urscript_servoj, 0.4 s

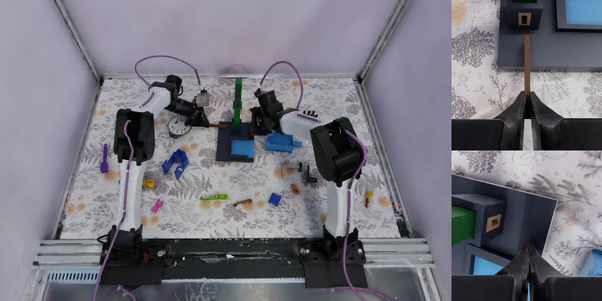R joints 24 119 78 -10 -5 21, 444 -80 34, 54 34 -77, 16 -94 -30, 0. L joints -10 143 116 -53 61 75, 472 89 47, -7 -87 -48, -100 6 3, 6. Camera -192 20 958, 51 0 -86, -1 -100 0
servoj([0.4140, 2.0737, 1.3597, -0.1832, -0.0927, 0.3738]) # right
rq_move(255) # right
servoj([-0.1721, 2.4916, 2.0331, -0.9227, 1.0719, 1.3078]) # left
rq_move(238) # left

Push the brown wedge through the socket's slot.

servoj([0.4173, 2.1034, 1.3375, -0.2117, -0.0943, 0.3720]) # right
servoj([-0.1731, 2.4779, 2.0413, -0.9182, 1.0669, 1.3074]) # left
rq_move(255) # left
